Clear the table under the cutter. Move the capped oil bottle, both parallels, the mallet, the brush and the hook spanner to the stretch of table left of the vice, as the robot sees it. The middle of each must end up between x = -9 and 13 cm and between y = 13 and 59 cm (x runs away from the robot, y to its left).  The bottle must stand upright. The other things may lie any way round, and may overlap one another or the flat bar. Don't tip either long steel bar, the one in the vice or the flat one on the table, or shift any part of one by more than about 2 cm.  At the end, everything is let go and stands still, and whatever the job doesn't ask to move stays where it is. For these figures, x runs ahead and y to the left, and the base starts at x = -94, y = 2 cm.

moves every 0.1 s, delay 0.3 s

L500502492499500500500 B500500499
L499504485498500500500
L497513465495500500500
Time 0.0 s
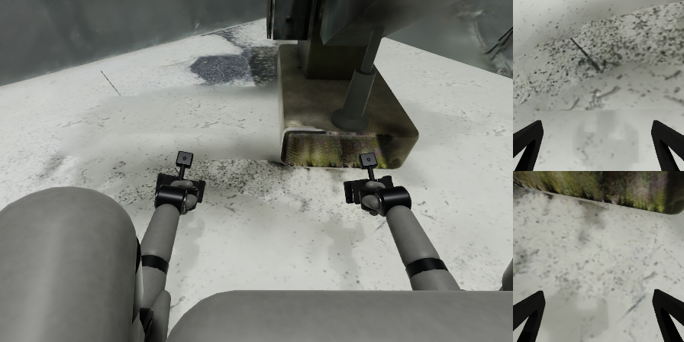C546 R587656384514567573598479500089e575603267 L442656386485566574597525498089e454603268

L496520449493500500500
L494525438492500500500
L493525435491499501500
L494524435491500501500e501506450
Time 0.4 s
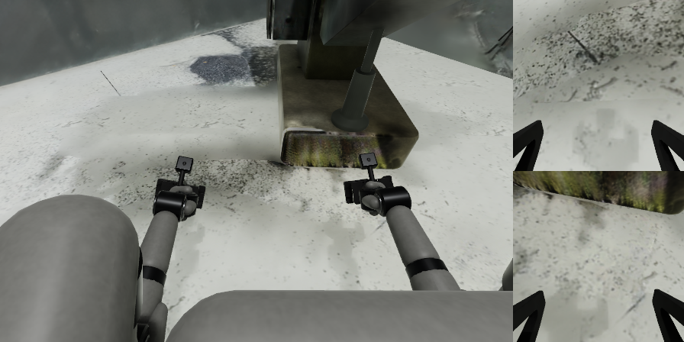C546 R587656384514567573598479500089e575603267 L443658378486568572597524497089e454605262

L495522436492500500500e503503450
L496524435491500500500
L498524435491501500500
L498523436491501499500
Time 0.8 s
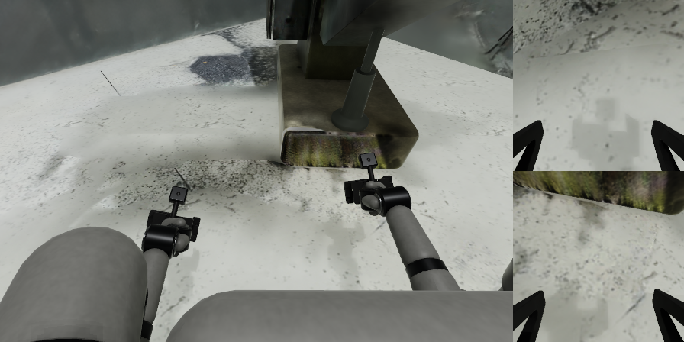C546 R587656384514567573598479500089e575603267 L441666354484575565597524496089e452607243

L498523436491501499500
L500522439492501499500
L501521441493501499500
L501514458495501499500
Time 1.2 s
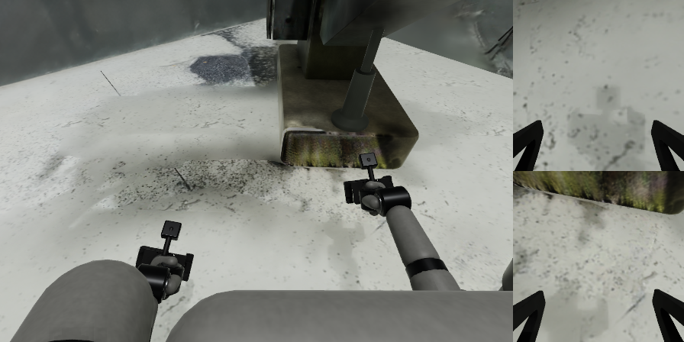C546 R587656384514567573598479500089e575603267 L438675329483582555597525493089e452605225

L501509473496501499500
L501501492
L500498500
L502498502
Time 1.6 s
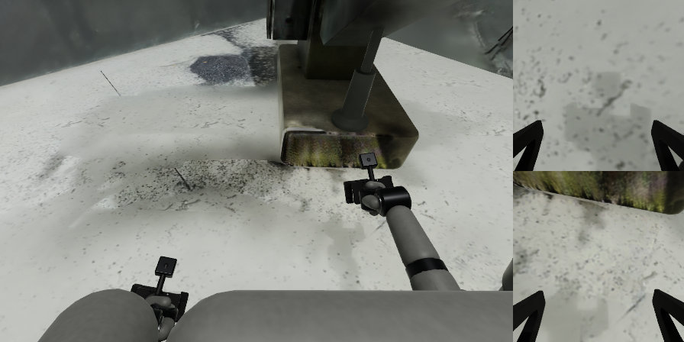C546 R587656384514567573598479500089e575603267 L438683308483587547597524491089e453602213

L502499502
L502499502
L501499502
hold
R499498502e502499501
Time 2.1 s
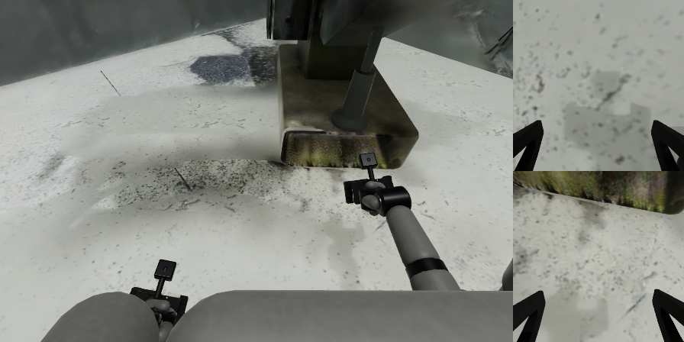C546 R587656384514567573598479500089e576603267 L438683307483587547597524490089e453601212

R497493506501497500500e506496503
R494487511502493500500e513493505
R493478517503489499500e521487508
R491469521504486498500e527482511
R491465522504483497500e533476513
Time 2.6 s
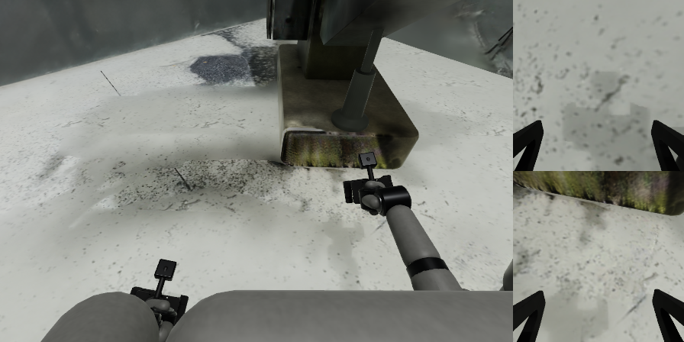C546 R586656385512566574598479502089e577602268 L438683307484587547597523490089e453601212

R493463519503481497500e537469514
R497460516502480496500e540462514
R503460510500481495500e542455513
R509461503498481494500e542447511
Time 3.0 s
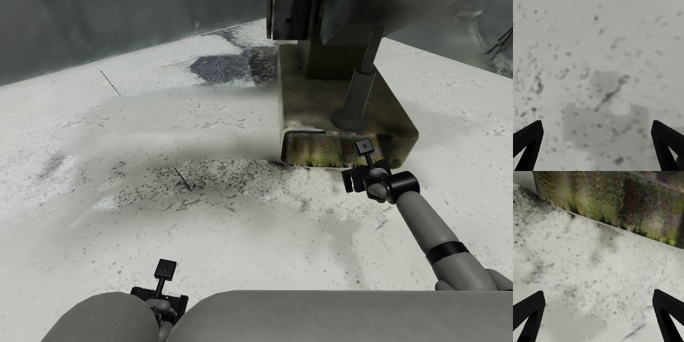C546 R581646392498564577595477522089e587595272 L438683307484587547597523490089e453601212

R518460496496482494500e541440507
R531459490494485493500e539433502
R541456483493488493500e535427496
R551453476492491494500e530422489
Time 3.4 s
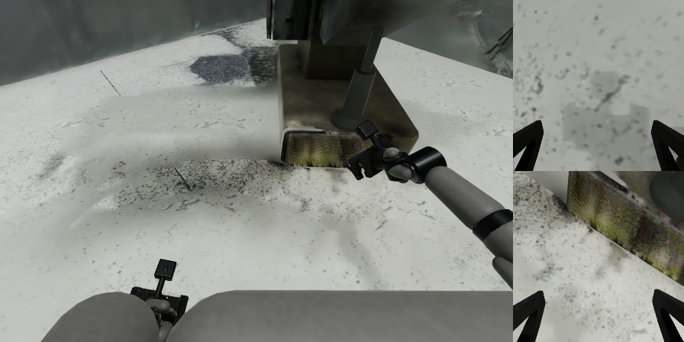C546 R580633394480566573584474547089e603577276 L438683307484587547597523490089e453601212

R562450468492495494500e524420480
R570444462492500495500e517420472
R574439455492504497500e510422464
R571432449494506500500e503426456
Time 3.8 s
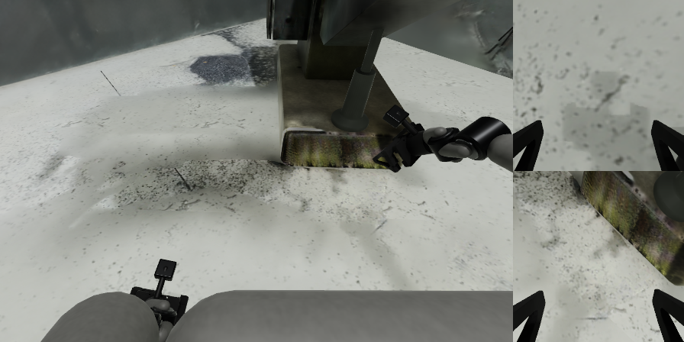C546 R595618385473575560573475563089e615550274 L438683307484587547597523490089e453601212

R569429444497509502500e496431450
R566428439499512503500e489439444
R559429436502514505500e484448441
R554428435505516506500e479457439
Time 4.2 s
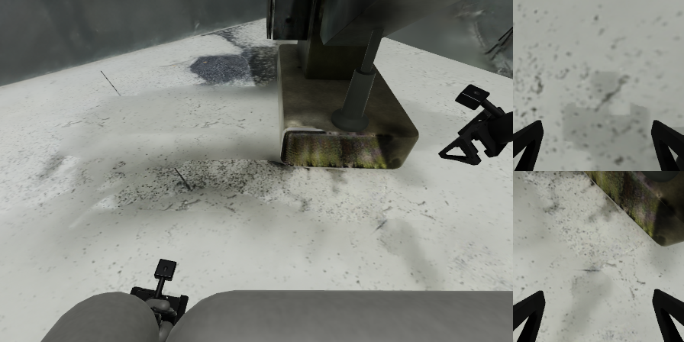C546 R621596366476582552576482562089e619521260 L438683307484587547597523490089e453601212

R545434432506516508500e475465439
R532443434508514510500e473475442
R525447438511512509500e472483446
R520454442512512508500e472489450
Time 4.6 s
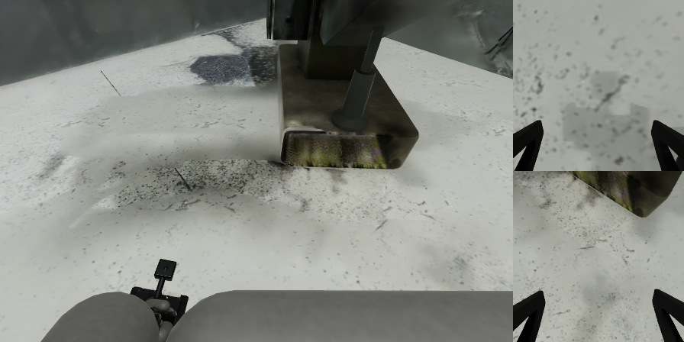C546 R643570340480579558588488546089e612502238 L438683307484587547597523490089e453601212

R515460448512511508500e474494457
R508468457511508507500e477498464
R505476465509506506500e481500472
R502483475507504504500e486501479
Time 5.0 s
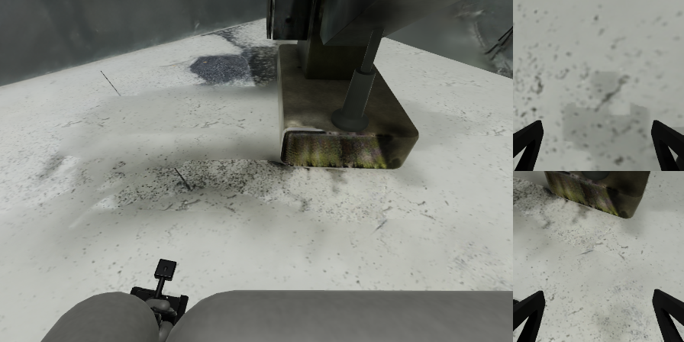C546 R653551316482568571596495529089e602495218 L438683307484587547597523490089e453601212

R500489486505502502500e491501487
R498495495e496501494
R497498500
R497499501
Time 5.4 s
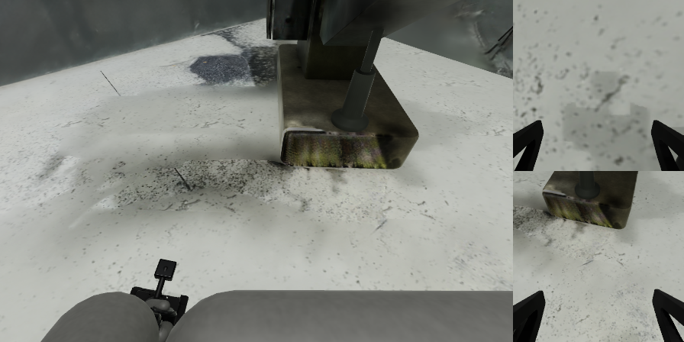C546 R656543303484559579598499520089e596495208 L438683307484587547597523490089e453601212

R497499500
R497499501
R497499501
hold
hold
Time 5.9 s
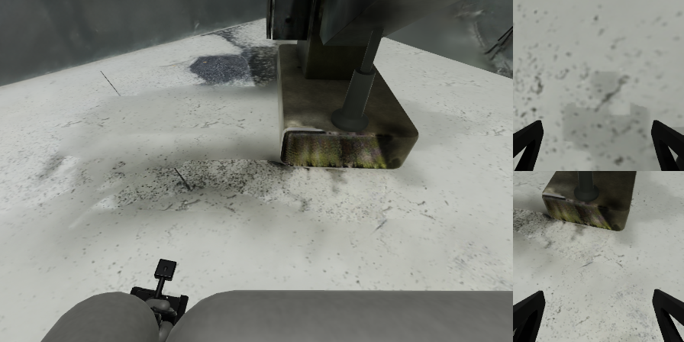C546 R656542303484558580598499520089e595495207 L438683307484587547597523490089e453601212

hold
R500493500e500493500 L500493500e500493499
R500486500e500486500 L500486500e500486499
R500480500e500480500 L500480499e500479499
R500477500e500477500 L500477500e500477499
R500477500e500477500 L500476500e500477500
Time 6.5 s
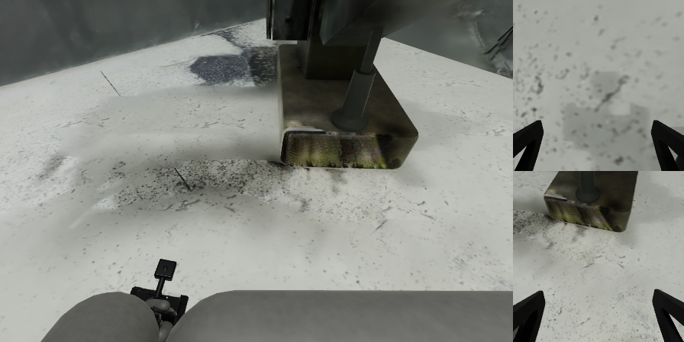C546 R655542303484557580598499520089e595494207 L438682307484587547597523490089e453600212

R501477500e500477500 L500477500e500477500
R501477500e500477500 L500478500e500477500
R501477500e500477500 L500478499e500477500
R501477500e500477500 L500478499e500477499
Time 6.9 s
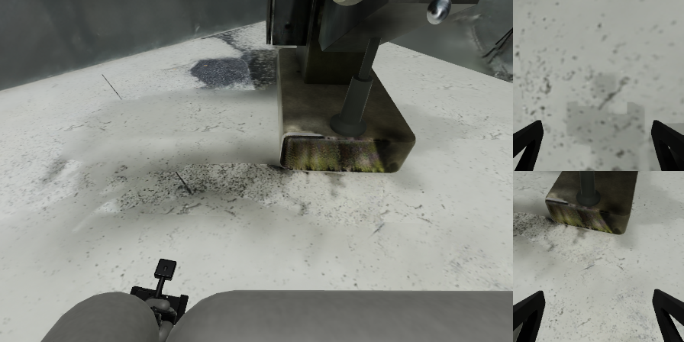C546 R656543303484557580598499520089e596496206 L439684307484587547597523490089e454602211

R501477500e500477500 L500478499e500477500
R501477500e500477500 L500478499e500477500
R501477500e500477500 L500478499e500477500
R500478500e500477500 L500478499e500478500
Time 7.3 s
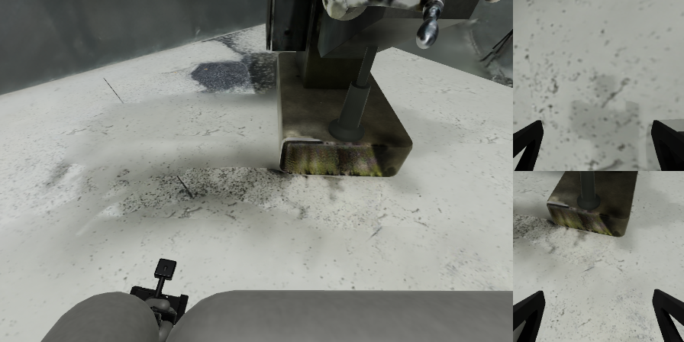C546 R654543301484557580598499520089e594496205 L437684305484587547597523490089e452602210

R500478500e500477500 L500478499e500478500
R501477500e500477500 L500478500e500477500
R501477500e500477500 L500478499e500477500
R501477500e500477500 L500478499e500477500
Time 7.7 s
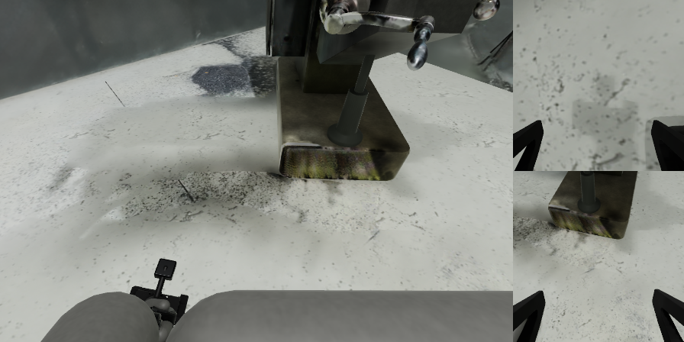C547 R654544300484557580598499520089e594497204 L437684305484587547597523490089e451603209

R501478500e500477500 L500478499e500477500
R501478500e500477501 L500478500e500477500
R501478500e500477501 L500478500e500478500
R501478500e500477500 L500478500e500478500
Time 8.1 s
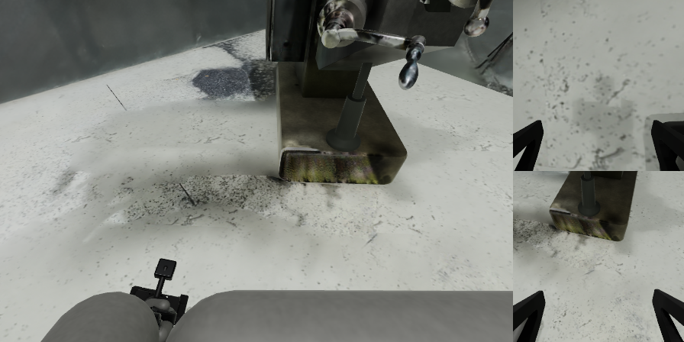C546 R654542303483557580598499521089e595495207 L437682306484587547597523491089e452601211

R501477500e500477500 L500478499e500477499
R501476500e500477500 L500477499e500477499
R501477500e500477500 L500477500e500477500
R501477500e500477500 L500478499e500477500
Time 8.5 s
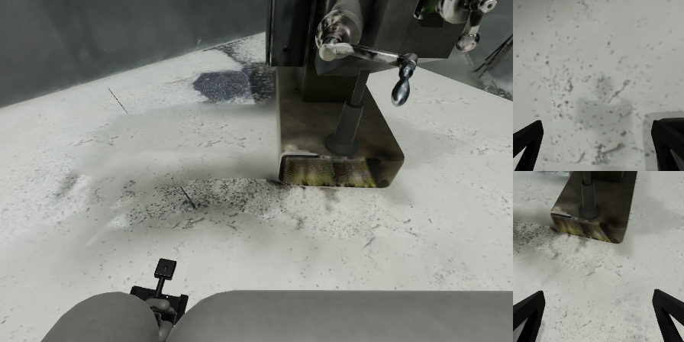C546 R656541306482557580597499523089e599493208 L439681304483587547597523493089e456599209

R501478499e500477501 L500478499e500477500
R501478500e500477501 L500478499e500477500
R501478499e500477500 L500478499e500477500
R501477500e500477500 L500478499e501477500
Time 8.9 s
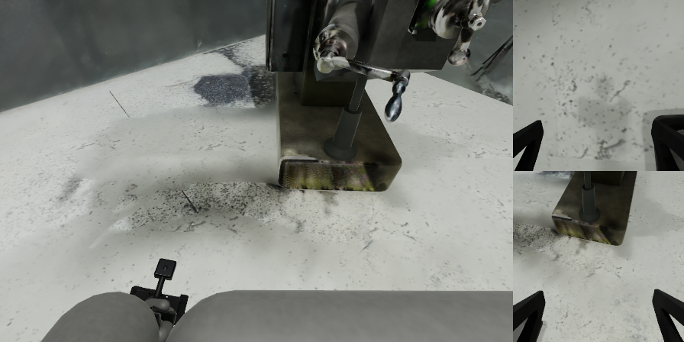C546 R655544301484557580598499520089e595497205 L437685306484587547597523490089e452603210

R501478500e500477501 L500477500e501477500
R501478500e500477501 L500478500e500477500
R501478500e500477501 L500478500e500478500
R501478500e500477500 L500477500e501478500
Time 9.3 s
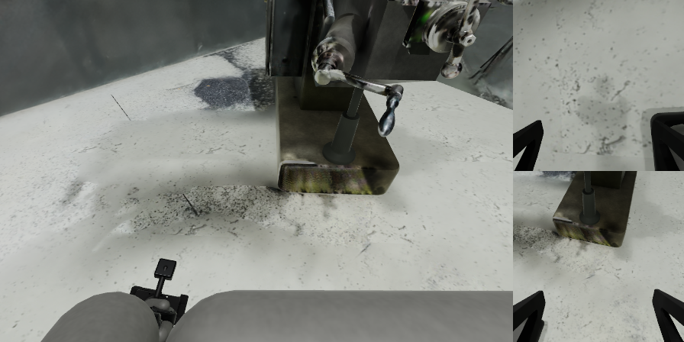C547 R655543302484557580598499520089e594496206 L438684307484587547597523490089e452602211

R501477500e500477500 L500478499e501477499
R501477500e500477500 L500478499e500477500
R501478500e500477501 L500478499e500477500
R501478500e500477501 L500478499e500477500
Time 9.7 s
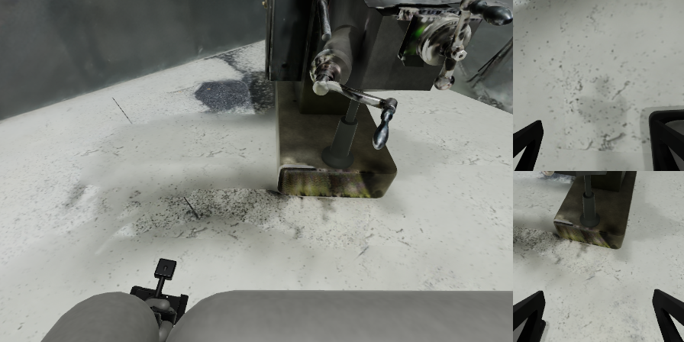C547 R654544299483557580598499521089e595497202 L437685302484587547597523491089e453603206

R501478500e500477500 L500477500e501477500
R501477500e500477500 L500477500e501477500
R501478500e500477501 L500478499e501477500
R501478499e500477501 L500478499e500478500
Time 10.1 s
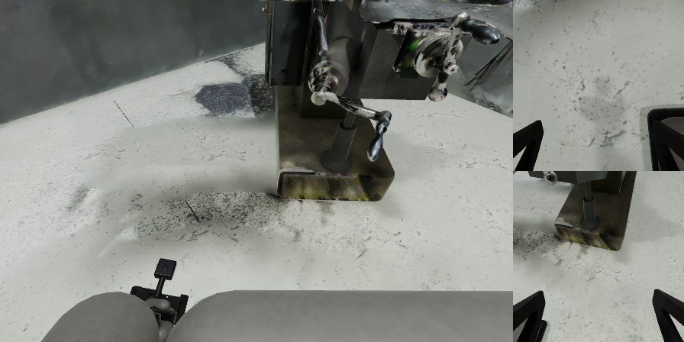C546 R649542304482557580597499522089e591495206 L432683304483587547597523492089e449601208

R501478500e500477501 L500477500e500478500
R501477500e500477500 L500478499e500478500
R501477500e500477500 L500478499e501477500
R500477500e500477500 L499478499e501477500
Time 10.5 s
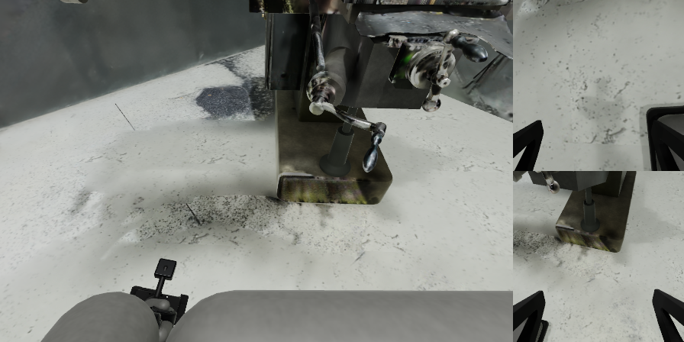C546 R655543305483557580598499521089e595496209 L438684309484587547597523490089e453602213

R501477500e500477501 L499478499e501477500
R501478500e500477501 L500477500e500478500
R501478500e501477501 L500477500e500478500
R501477500e500477500 L499478499e501477500
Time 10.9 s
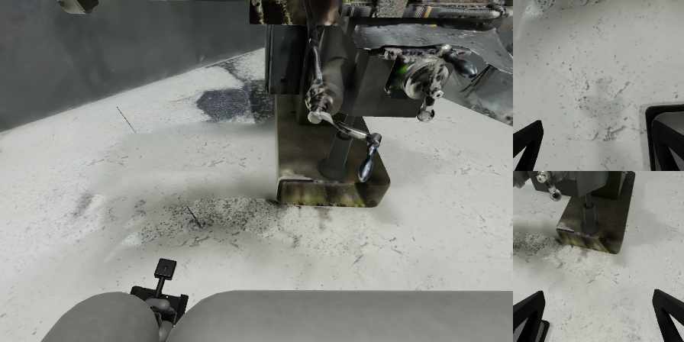C547 R660541306483557580598499521089e600494210 L443682309484587547597523491089e458600214

R501477500e500477500 L500478499e501477500
R501478500e500477501 L500477500e500477500
R501478500e500477501 L500478500e501478500
R501478500e500477501 L499478499e501478500
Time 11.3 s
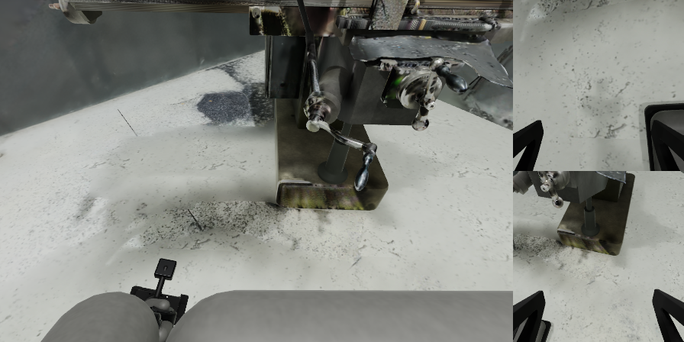C546 R652544299483557580598499521089e592497203 L435684303484587547597523491089e450602207

R501477500e500477501 L500478499e501477499
R501477500e500477500 L500478499e500477500
R501476500e500477500 L500478499e500477500
R501477500e500477500 L500477500e501477500
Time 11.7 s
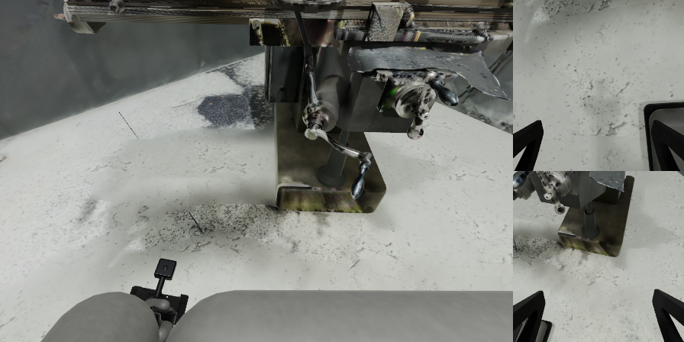C546 R655542303483557580598499521089e596495206 L438683305484587547597523491089e454601209

R501484500e500483501 L500483500e501483500
R501491500e500490501 L500490500e501490500
R500496500e500496501 L499497499e501496500
R501498500e500498500 L499498499e501498500
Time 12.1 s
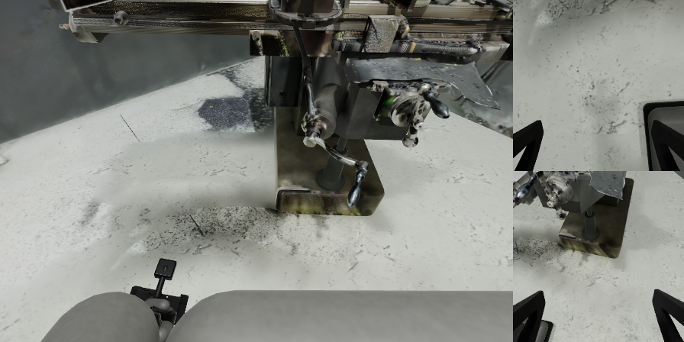C546 R655540299484557581598499520089e594493203 L438680304484587547597523490089e452599208

R501498500e500498500 Le500498500
Re501498500 Le500498500
hold
hold
hold
R500498500 L500498501
R500498500
R501498500
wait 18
R499498500
R500491500e500491500 L500492499e500491499
R500484500e500484500 L500484500e500484499
R500479501e500479500 L500479500e500479499
R500477501e500477500 L500478500e500477499
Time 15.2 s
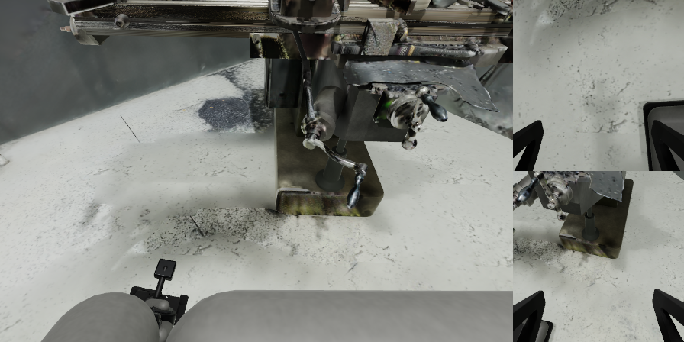C546 R654538305483557580598499521089e595491209 L437679308484587547597523491089e453597213

R500478500e500477500 L500477500e500477499
R500478500e500477500 L500477500e500477499
R500478500e500477500 L500477500e500477499
R500478500e500477500 L500477499e500477499
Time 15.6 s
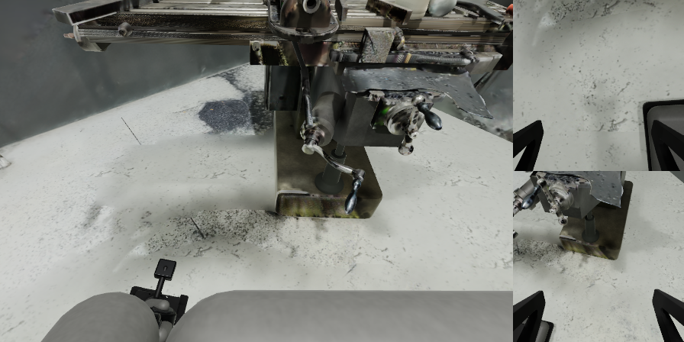C546 R655540303483557581598499521089e596493206 L438681306484587547597523491089e454599210

R500478500e500477500 L500477499e500477499
R501478500e500477500 L501478500e500477500
R500478500e500477500 L500477500e500477500
R500478499e500477500 L500477500e500477499
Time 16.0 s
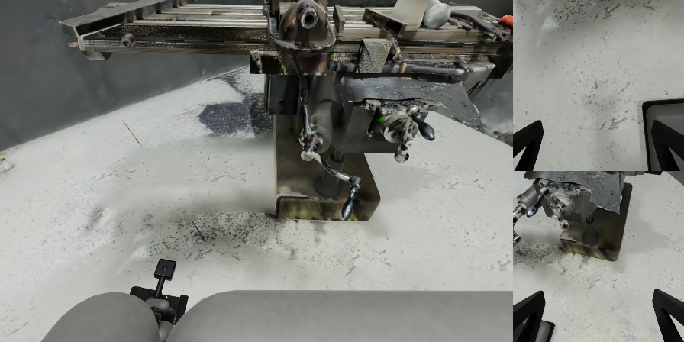C546 R655540301484557581598499520089e594494205 L438681307484587547597523489089e452600211

R500478499e500477500 L500477500e500477499
R500478500e500477500 L500478499e500477499
R500478500e500477500 L500477499e500477499
R500478500e500477500 L501477500e500477499
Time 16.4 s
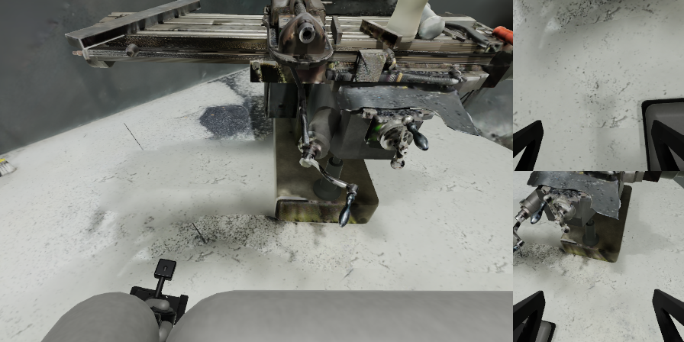C546 R655540301483557580598499521089e595494205 L438681304484587547597523491089e453600208

R500478500e500477500 L501477500e500477500
R500478500e500477500 L500477500e500477499
R500478500e500477500 L500477500e500477499
R500478500e500477500 L500478499e500477499
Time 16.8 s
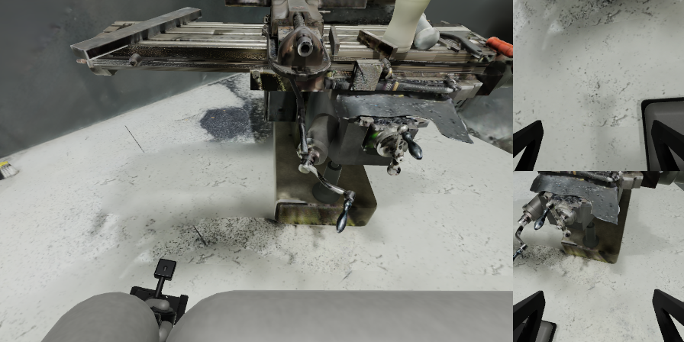C546 R655546300483557580598499521089e596500203 L438688302484587547597523491089e453606207

R500478500e500477500 L500477500e500477499
R500477500e500477500 L500477500e500477499
R500477500e500477500 L500477500e500477499
R500477500e500477500 L500477500e500477499
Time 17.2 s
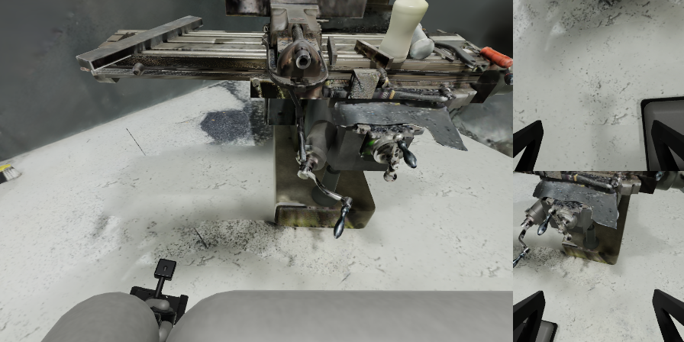C546 R656536305484557581598499521089e596490209 L439677309484587547597523490089e454595213

R500478500e500477500 L501477500e500477499
R500478500e500477500 L501477500e500477499
R500485500e500485500 L500484500e500484499
R500492500e500492500 L500491500e500491499
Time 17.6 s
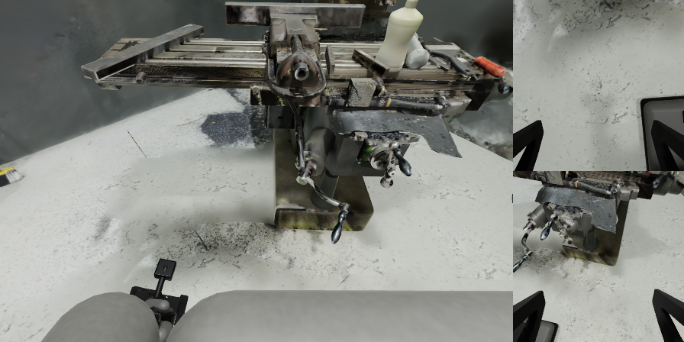C547 R655542302484557581598499520089e595495206 L438683307484587547597523490089e453601211

R500497499e500497500 L500496500e500496499
R500498499e500498499 Le500498499
Re500499500 Le500498499
hold
